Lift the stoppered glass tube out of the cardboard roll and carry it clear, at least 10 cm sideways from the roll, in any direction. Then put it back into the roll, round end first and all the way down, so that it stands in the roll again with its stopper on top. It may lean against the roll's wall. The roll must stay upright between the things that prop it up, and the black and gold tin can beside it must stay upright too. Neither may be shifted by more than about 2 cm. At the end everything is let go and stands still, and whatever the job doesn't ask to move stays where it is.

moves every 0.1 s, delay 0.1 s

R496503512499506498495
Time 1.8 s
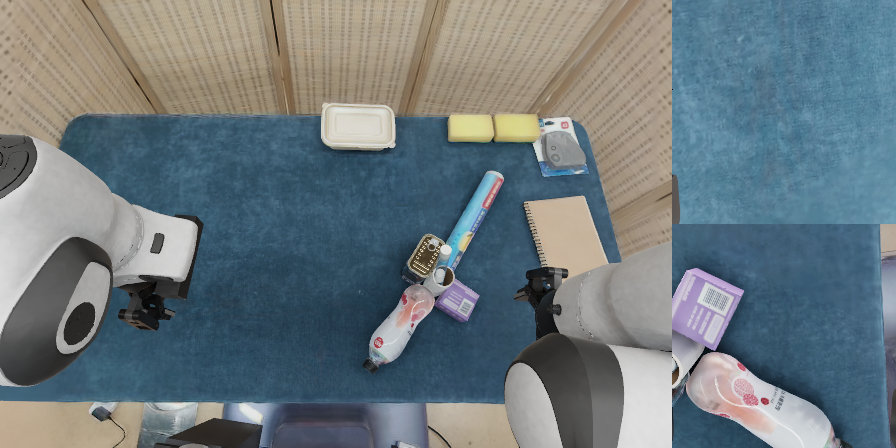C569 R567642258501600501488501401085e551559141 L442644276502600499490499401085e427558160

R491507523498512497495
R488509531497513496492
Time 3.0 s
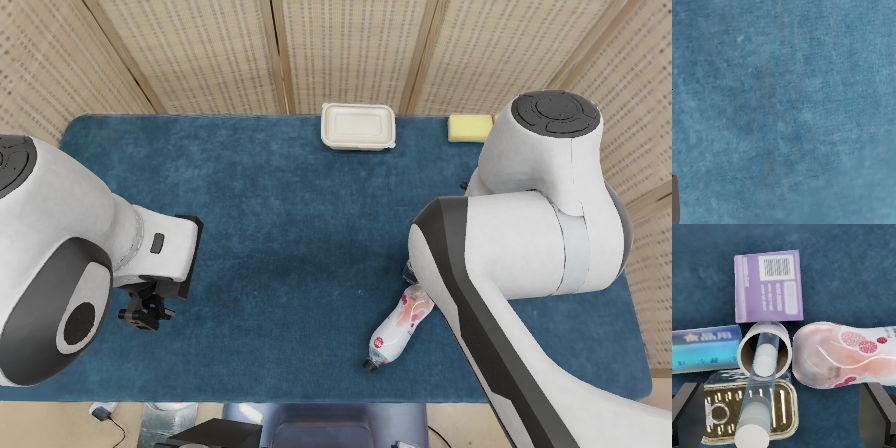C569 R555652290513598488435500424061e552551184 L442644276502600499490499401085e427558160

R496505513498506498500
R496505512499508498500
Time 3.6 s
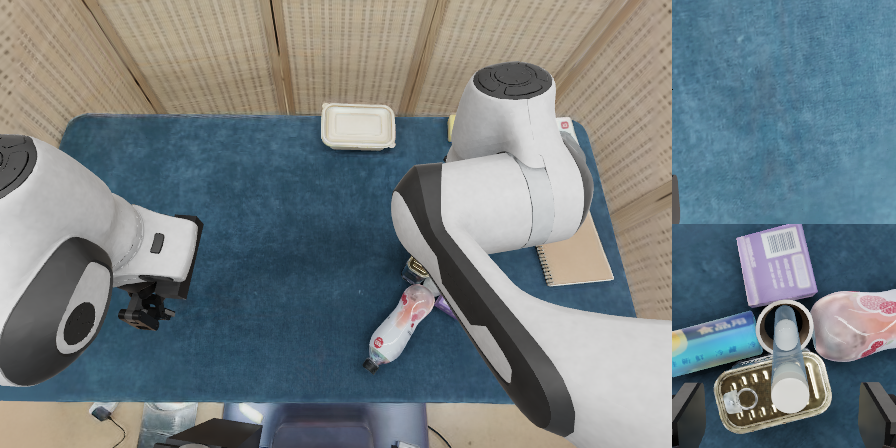C569 R553655296514598484425500434061e554552195 L442644276502600499490499401085e427558160

R498507505499504499500
R499507505499504499500
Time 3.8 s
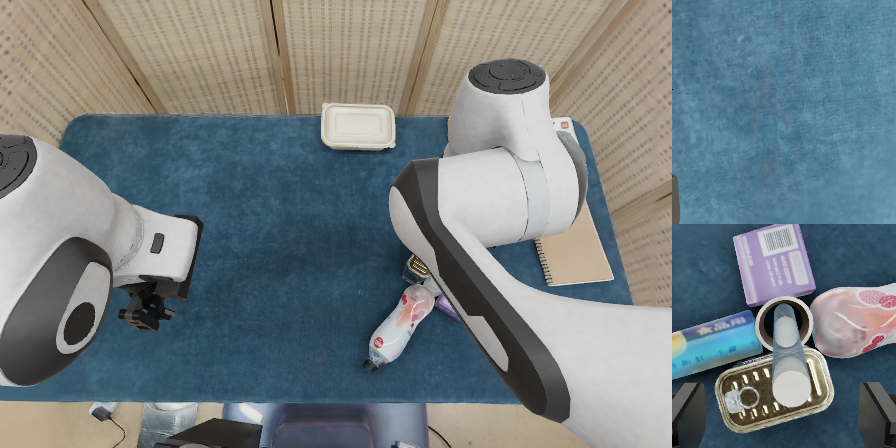C569 R552656297514597483423500436061e554553196 L442644276502600499490499401085e427558160

R499506505499504499500
R498506505499504498500
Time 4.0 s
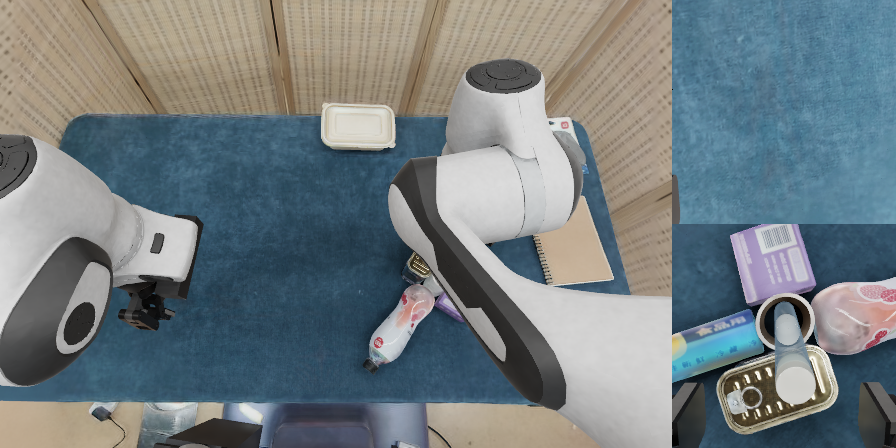C569 R552657298514597482421500438061e554553198 L442644276502600499490499401085e427558160

R499503503
R499501502
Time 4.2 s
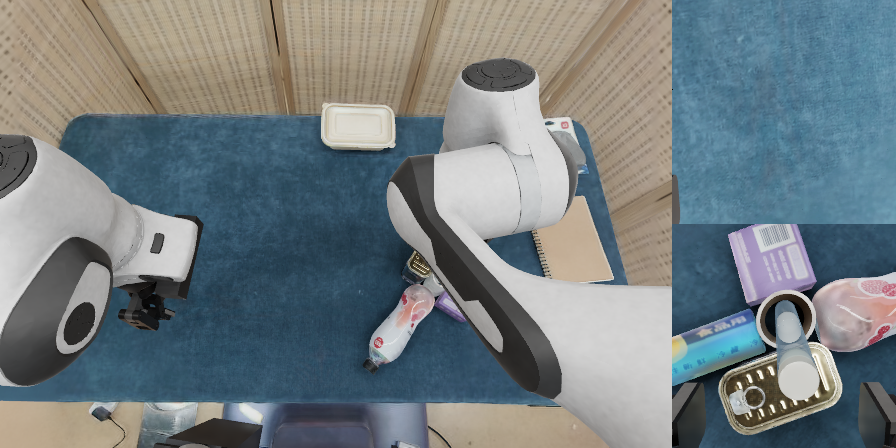C569 R552658299515597481420501440061e554553199 L442644276502600499490499401085e427558160

hold
hold
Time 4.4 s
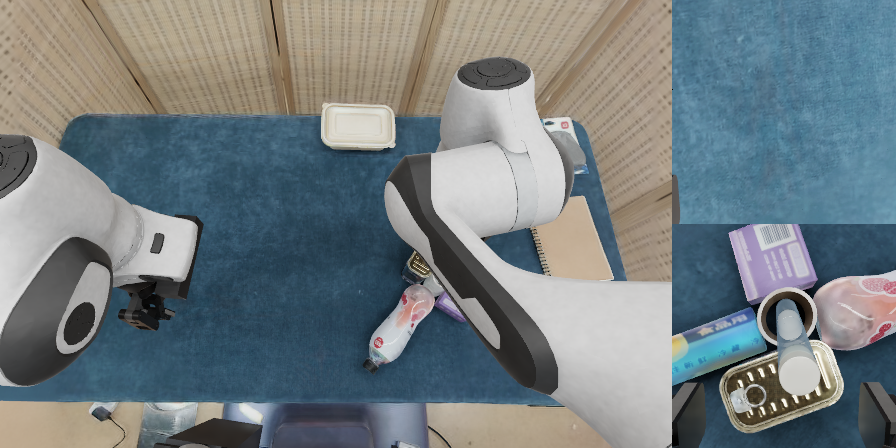C569 R552658299515597481420501440061e555554200 L442644276502600499490499401085e427558160

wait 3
R500513494501500500500
R499524489
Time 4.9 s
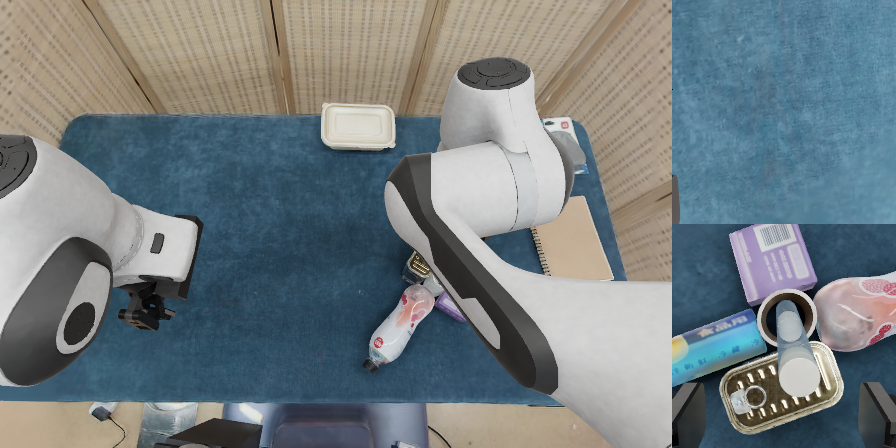C569 R552659299515597481420501440061e554554200 L442644276502600499490499401085e427558160

R500522490
R501516495502499500489
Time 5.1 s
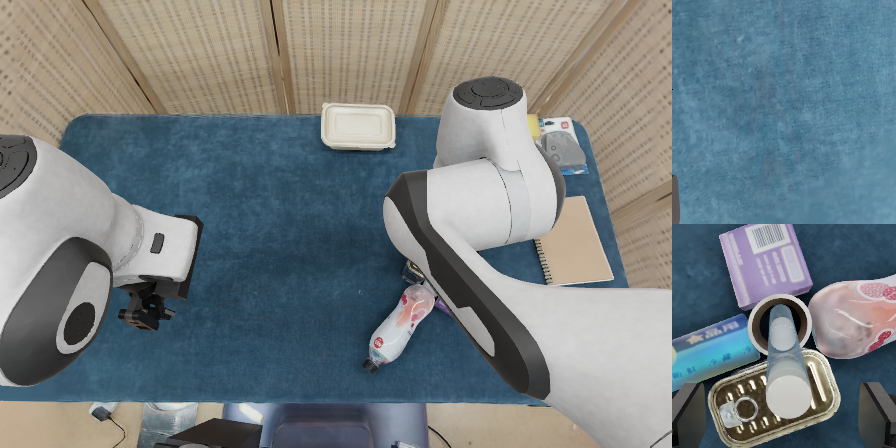C569 R552666296515597481420501440061e554554200 L442644276502600499490499401085e427558160

R502512498502499500489
R503518495501499500492
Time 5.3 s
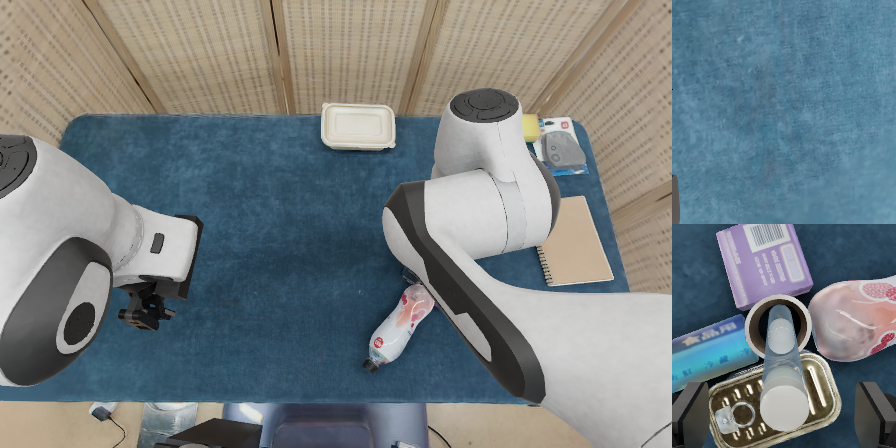C569 R552667296515597483421502439050e555554200 L442644276502600499490499401085e427558160

R503517497
R502511500501500500495
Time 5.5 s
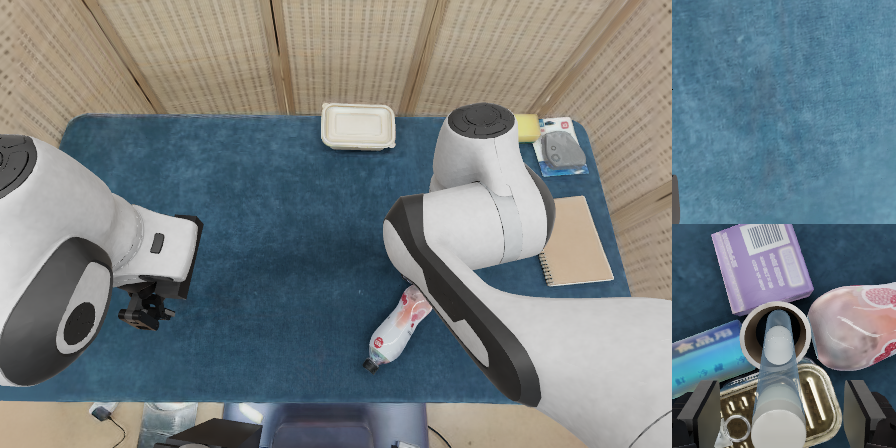C569 R553671294515597483421502439050e555554200 L442644276502600499490499401085e427558160

R502509499501500500495
R502508498501500500494
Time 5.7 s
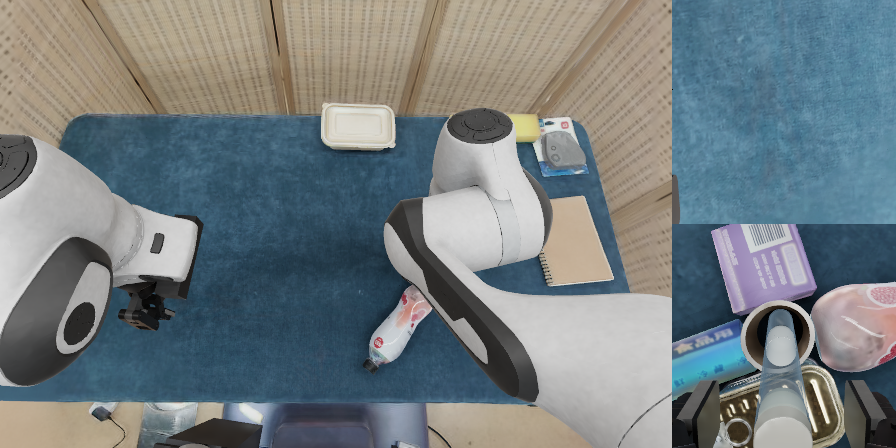C569 R553673294515597483421502439045e555554201 L442644276502600499490499401085e427558160

R501508499
R501506500
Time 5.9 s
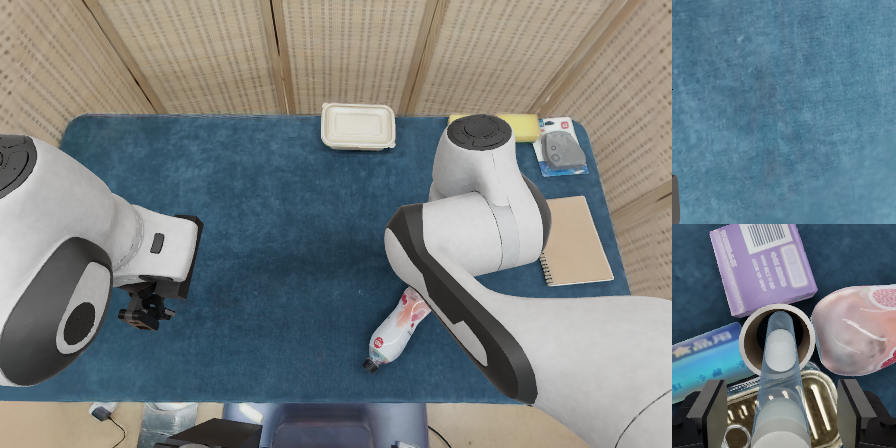C569 R553674294515597484421502439045e555554201 L442644276502600499490499401085e427558160

R501506500
R501506499
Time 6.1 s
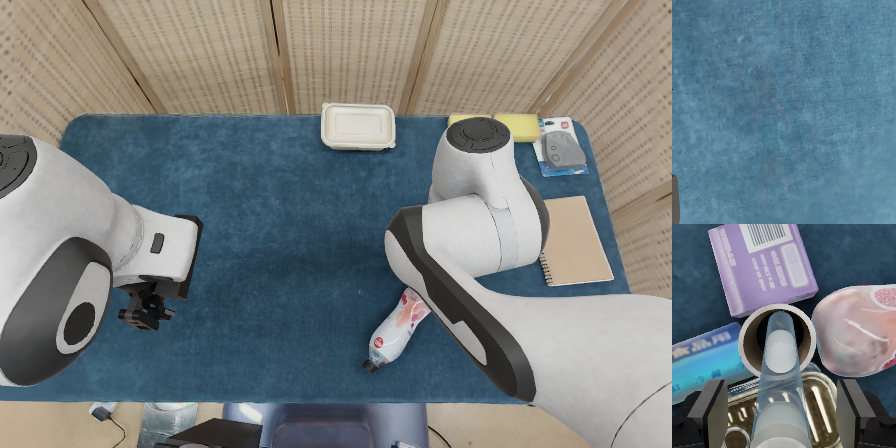C569 R553675294515597484421502439044e555554201 L442644276502600499490499401085e427558160

R501504499500500500460
R500502500500500500460
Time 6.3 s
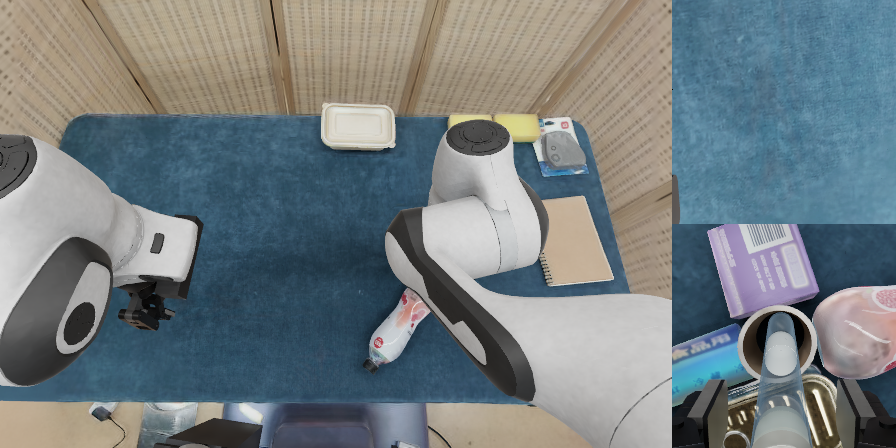C569 R553676294515597484421502439041e555554202 L442644276502600499490499401085e427558160

R500500501500500500460
R500500501500500500469
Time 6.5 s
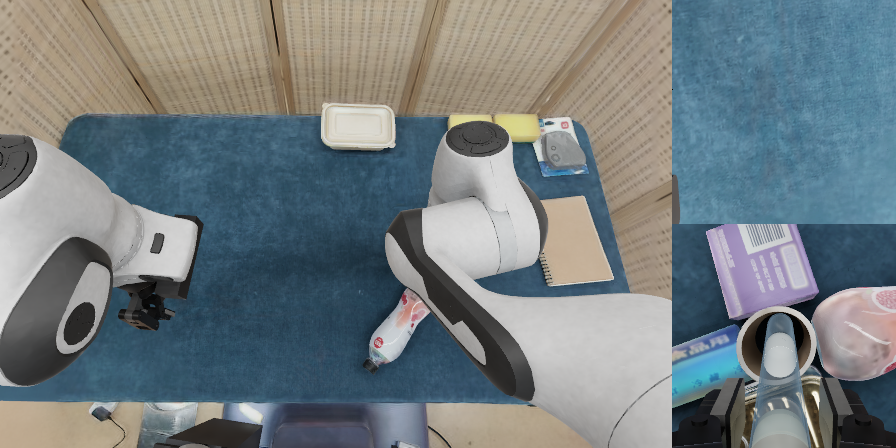C569 R553676294515597484421502439021e555554202 L442644276502600499490499401085e427558160

R500501500500500500479
R500501500500500500479
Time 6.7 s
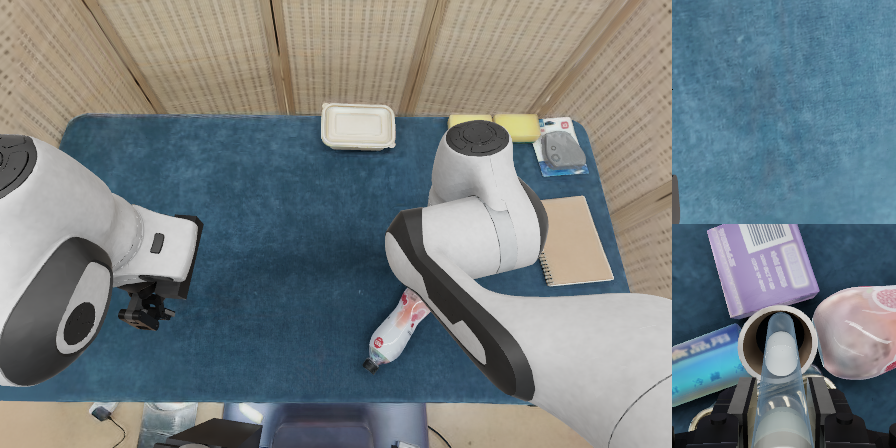C569 R553676294515597484421502439021e555554202 L442644276502600499490499401085e427558160

R500501500500500500479
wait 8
R500494501
R499487501
R498471503
R497459503
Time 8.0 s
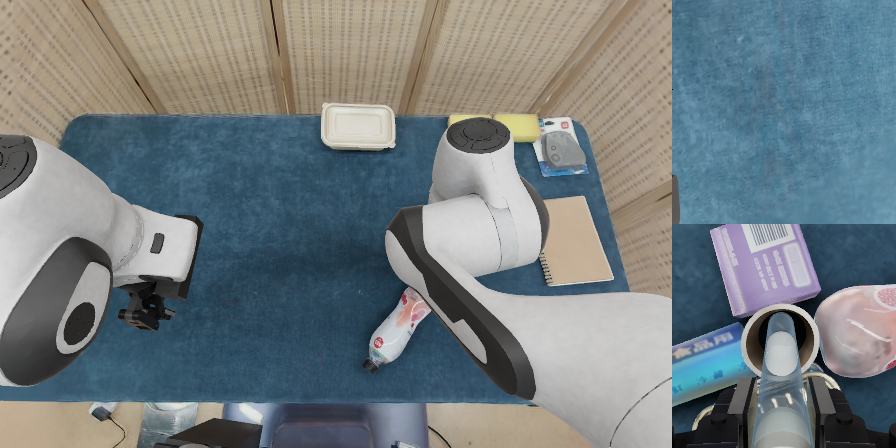C569 R553673295516597484421503439021e555554200 L442644276502600499490499401085e427558160

R496446503
R495441504
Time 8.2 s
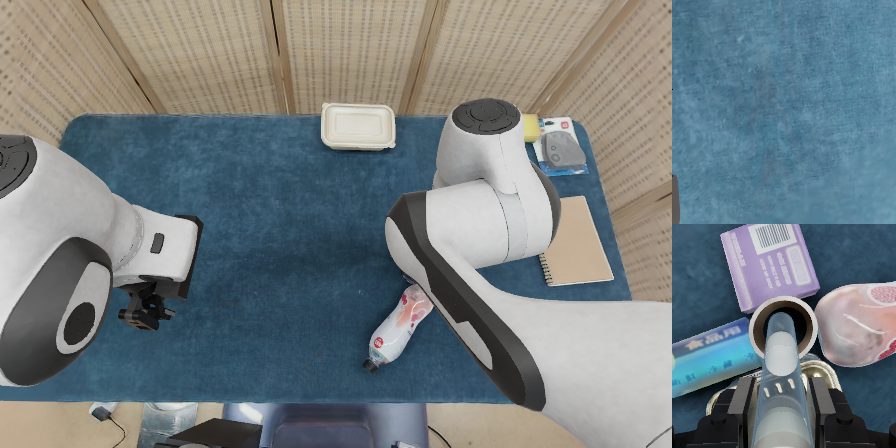C569 R553663296516597484421503439021e554553197 L442644276502600499490499401085e427558160

R485445514
R477452522
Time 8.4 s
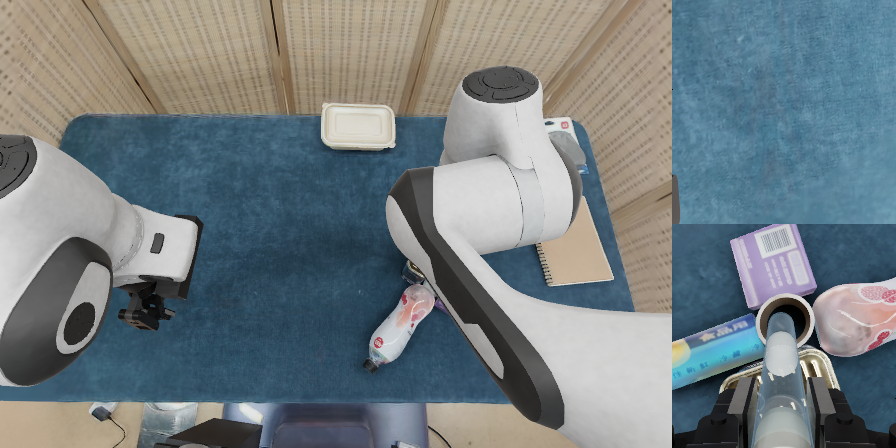C569 R551650298516598485421503439021e553552195 L442644276502600499490499401085e427558160

R472474526
R474488526
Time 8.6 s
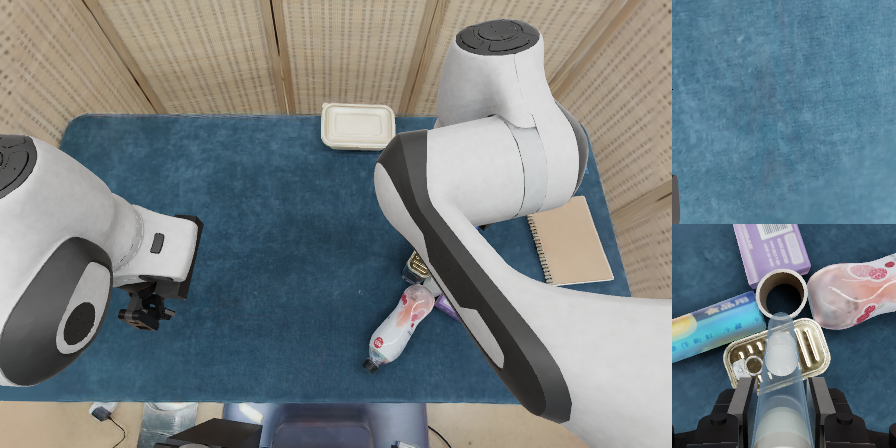C569 R545644304515598484421502439021e553553199 L442644276502600499490499401085e427558160

R476494525
R483493517
